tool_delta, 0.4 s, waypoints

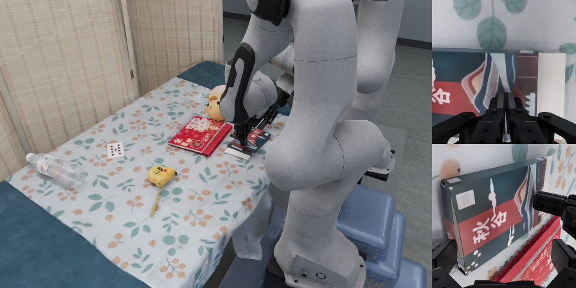R 147 727 1107, -63 65 -42, -39 -74 -55, 85. L 97 739 1022, 10 99 14, -57 17 -80, 1. Camera 775, 0 59 81, 100 0 0

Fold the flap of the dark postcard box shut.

R500502502500500500499 L501501504500500500499
